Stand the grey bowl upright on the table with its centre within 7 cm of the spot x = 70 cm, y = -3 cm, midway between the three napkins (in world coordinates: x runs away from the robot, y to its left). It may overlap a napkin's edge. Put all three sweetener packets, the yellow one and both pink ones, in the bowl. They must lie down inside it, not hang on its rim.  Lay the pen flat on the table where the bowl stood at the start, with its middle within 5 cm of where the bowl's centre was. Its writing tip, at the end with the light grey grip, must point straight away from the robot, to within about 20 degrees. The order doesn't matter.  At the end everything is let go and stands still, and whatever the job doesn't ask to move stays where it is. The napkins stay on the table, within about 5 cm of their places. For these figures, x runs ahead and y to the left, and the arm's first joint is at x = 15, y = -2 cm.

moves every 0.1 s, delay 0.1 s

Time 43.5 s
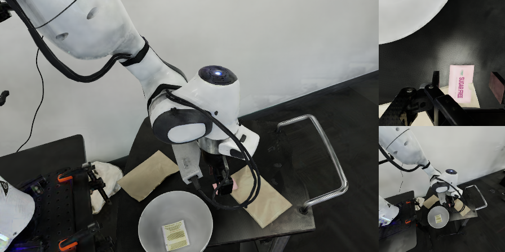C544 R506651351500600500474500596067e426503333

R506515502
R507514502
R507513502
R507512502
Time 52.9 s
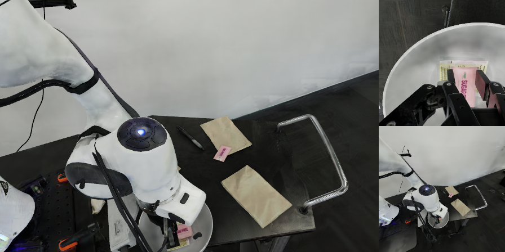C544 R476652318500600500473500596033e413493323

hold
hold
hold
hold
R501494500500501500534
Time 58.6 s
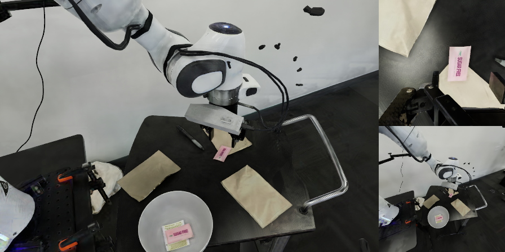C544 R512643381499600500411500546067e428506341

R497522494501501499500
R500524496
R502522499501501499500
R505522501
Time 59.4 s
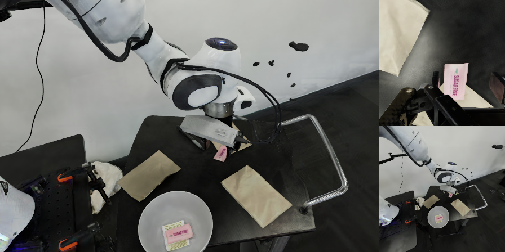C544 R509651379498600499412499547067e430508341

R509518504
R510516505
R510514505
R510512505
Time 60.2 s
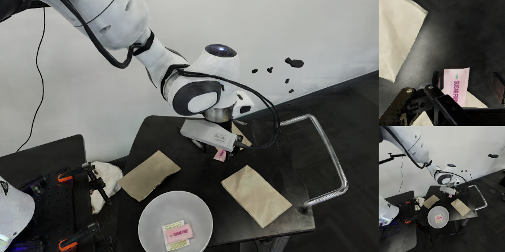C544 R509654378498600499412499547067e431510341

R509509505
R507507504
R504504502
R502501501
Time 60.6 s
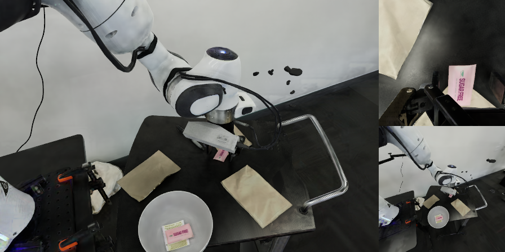C544 R511656380499600500412499547067e433512341

hold
R499497499
R499497499
R498498499
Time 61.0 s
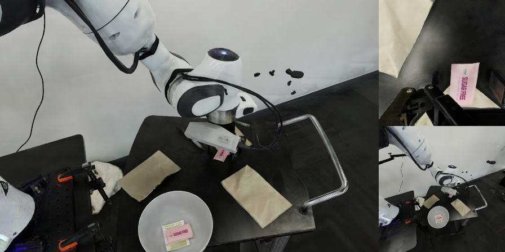C544 R512656380500600500412500547067e433512342

R498498499
R498498499
R498498499
R498498499
R498498499
R498498499
R498498499
R498498499
R498498499
R497499499
R497499499
R498500499
hold
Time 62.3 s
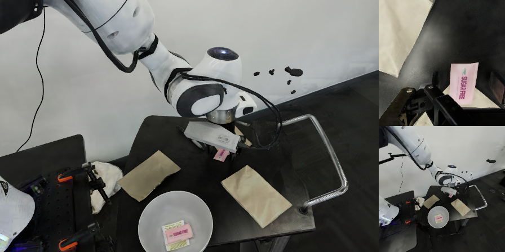C544 R511656380500600500412500547067e433512342

hold
hold
hold
R500500500500501500460
R500500500500501500460
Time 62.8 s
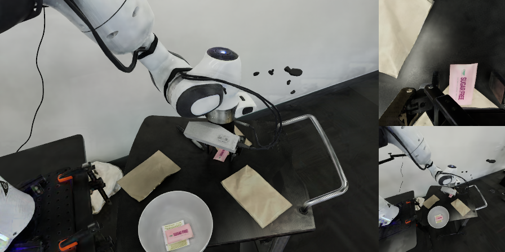C544 R511656380500600500412500547064e433512342

R500500500500500500460
R500500500500500500460
R500500500500500500460
R500500500500500500465
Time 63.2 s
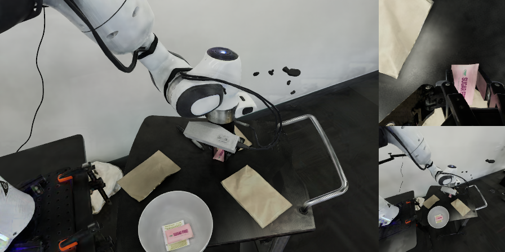C544 R511656380500600500412500548033e433512342

R500500500500500500467
R500500500500500500467
R500500500500500500467
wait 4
R499493499
R499486498
R493469487
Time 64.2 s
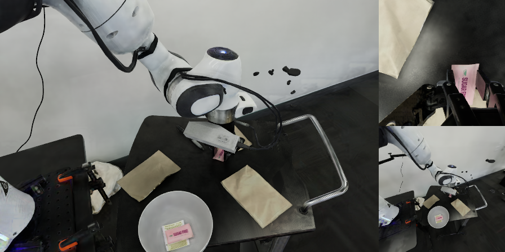C544 R511655380500600500412500548033e432511341

R487455477
R475448455
R464447439
R455456426
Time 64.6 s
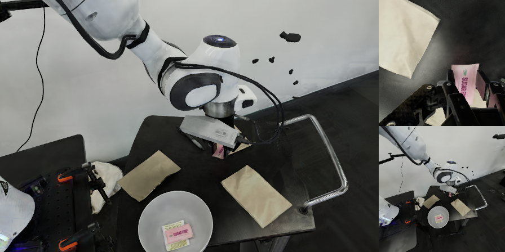C544 R510645372501600498413502549033e426504338

R449465421502498502490
R446476420502498501490
R447483421503498500490
R450492423503498499490
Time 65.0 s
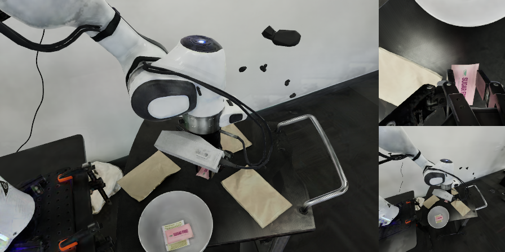C544 R495635344498600498413500549033e410492330

R453498423503498498490
R461508431502498498490
R467516440502498497490
R481529463502498497490
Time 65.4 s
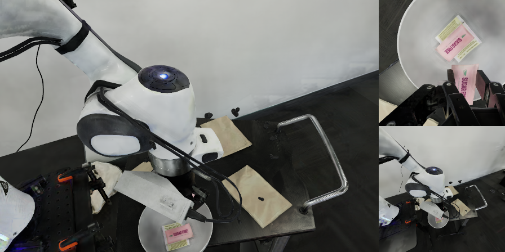C544 R482636324497600498413499549033e402488325

R492539481502498497490
R502539495502498498490
R508539501502497498490
R511531500502497498490
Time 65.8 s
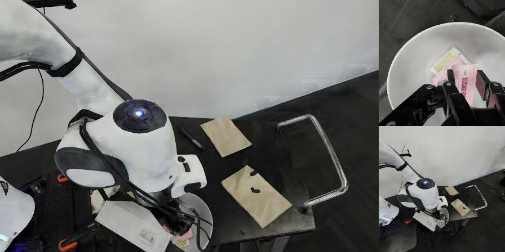C544 R475645317498600499413499550033e405489322

R512524499501497498490
R514515498501497498490
R515509498500497498490
R515506498500497498490
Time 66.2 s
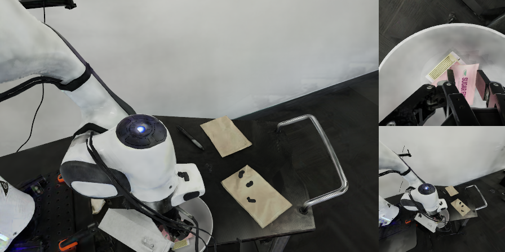C544 R475650317498600500413498550033e410491321

R514505498500497498490
R513505498500497498490
R513505499500497498490
R511505499
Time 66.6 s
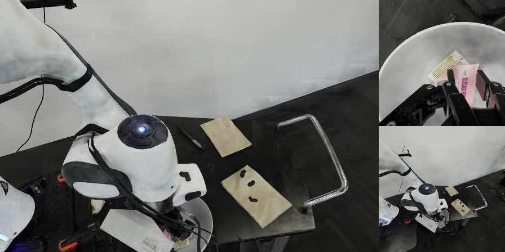C544 R476650317499600500413499549033e410492321

R508505499
R504504499
R502502500
hold
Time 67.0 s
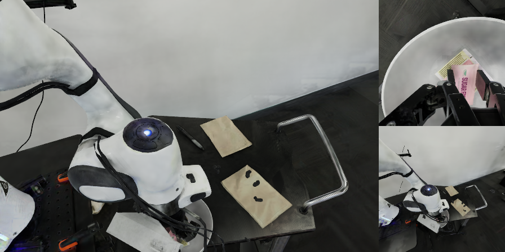C544 R479652317500600500412500547033e412493320

R499498500
R499497500
R499497500
R499497500
R499497500
R499497500
R499497500
R499497500
R498498500
R498498500
R497499501
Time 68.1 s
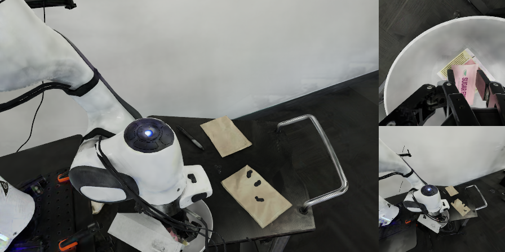C544 R479651317500600500412500547033e413493320

R497500501
R497500501
R497500501
hold
hold
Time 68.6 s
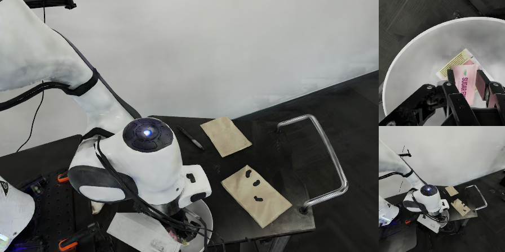C544 R478651317500600500412500547033e412493320

hold
hold
hold
R500494501500501500514
R500488501500501500511
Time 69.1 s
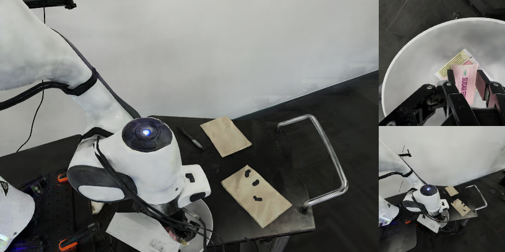C544 R478651317500600500412500547033e411493321

R498473507500502500511
R495459513500503500505
R491455524499515499500
R487455532497526497500
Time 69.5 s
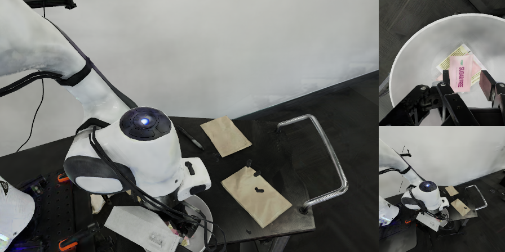C544 R479643319501600499413502549044e405489323

R483464538495536496500
R481474540494540495500
R480486538494541495500
R482494537494541495500
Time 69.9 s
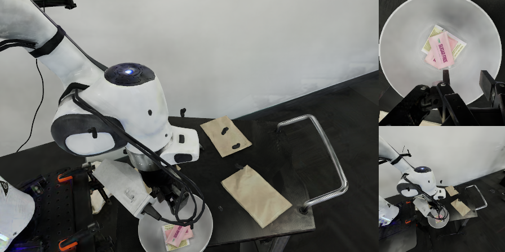C544 R475634331505600493436509576044e395485328

R486507529495533496500
R491517522496525497500
R496525509498515498500
R502531501499509500500
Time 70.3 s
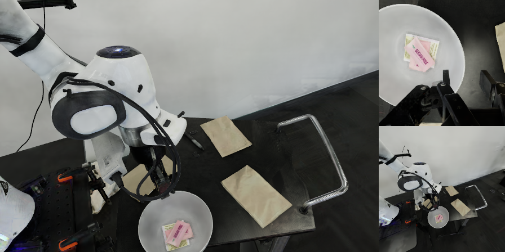C544 R470635338506599486459516590044e394484330

R506530498501505500500
R508527497502503500500
R510520499502503500500
R511514501
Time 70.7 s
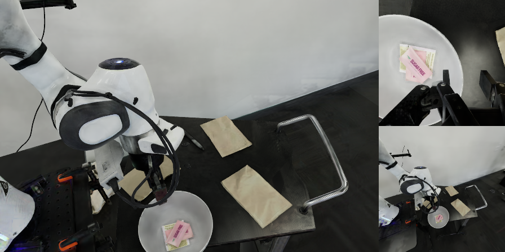C544 R469641337505599485461515591044e398486330

R511509502
R510507502
R509506502
R508507502
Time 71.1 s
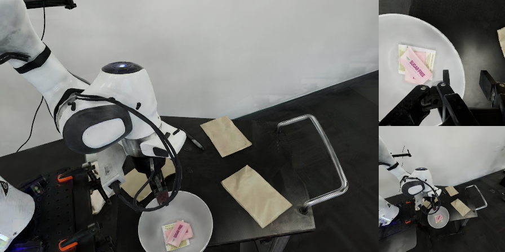C544 R470642337505599486462515591044e401487329

R507507502
R505506501
R503504500
R502501500
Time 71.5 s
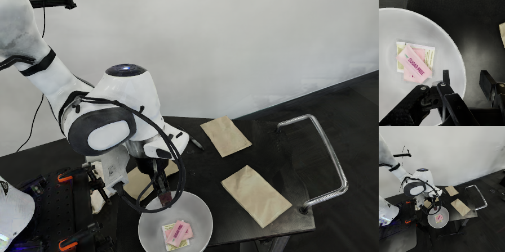C544 R472644338505599486463515592044e403488329

hold
R500498500
R499498500
R498498500
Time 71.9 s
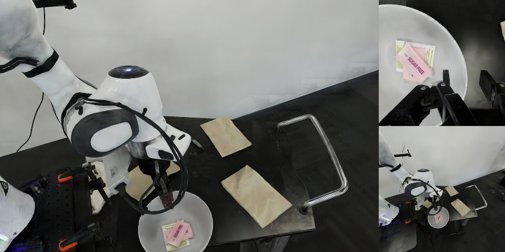C544 R472644338505599487463514592044e404488329

R498498500
R498498500
R498498500
R498498500
R498498500
R498498500
R498498500
R498498500
R498498500
R499499500
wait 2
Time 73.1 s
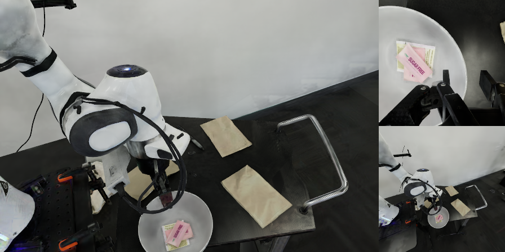C544 R472644338505599486463515592044e403488329

hold
hold
R500500500500500500460
R500500500500500500460
R500500500500500500460
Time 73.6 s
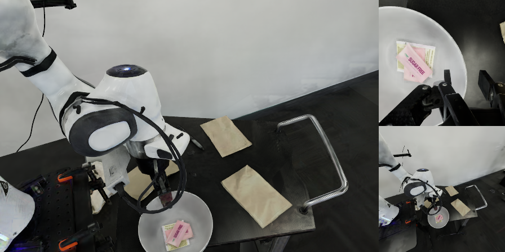C544 R472644338505599486463515592031e403488329

R500500500500500500469
R500500500500500500479
R500500500500500500488
hold
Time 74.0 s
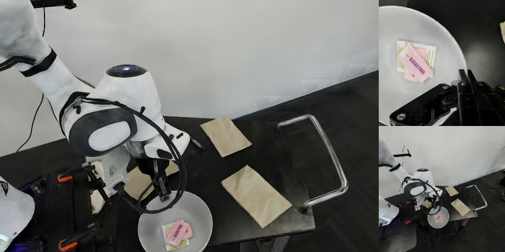C544 R472643338506599486463515592004e403488329

R499502500
R499502500
R498502500
R499502500
R499502500
R499502500
R499497503
R500491505
R506484522
R512476537
R520474553
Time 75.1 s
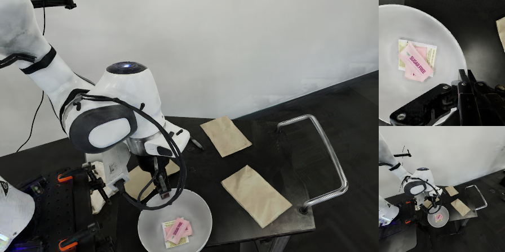C544 R472642342505599487464514592004e402487331

R527474562
R530480567
R531486569
R531496570
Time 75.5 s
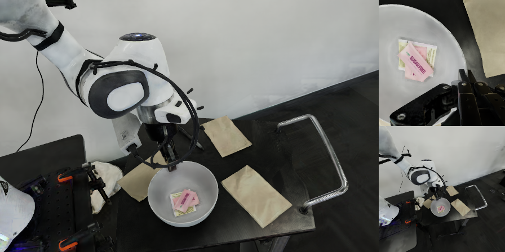C544 R478635361507599486462516591004e402488335

R532504570
R530511562
R527516554
R522520536
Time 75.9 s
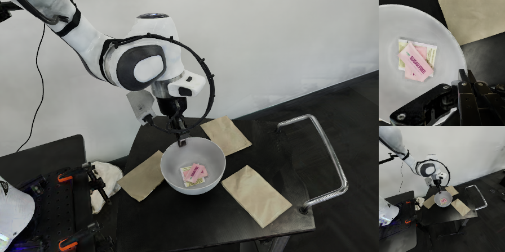C544 R484636379507599487462515591004e408491340

R518521522
R514518510
R513514504
R512509502
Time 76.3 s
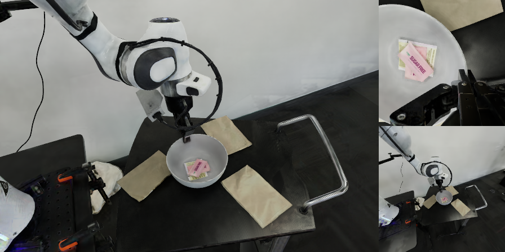C544 R486643384505599487463514592004e414495343

R512505502
R511503502
R510503501
R510503501
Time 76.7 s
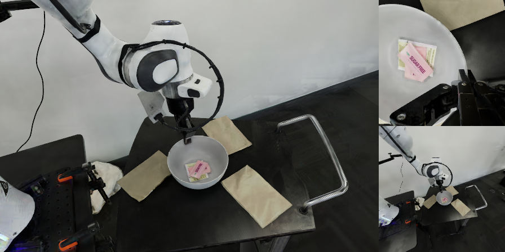C544 R486643384505599487463514592004e416496344

R510503501
R509503501
R506503501
R503502501
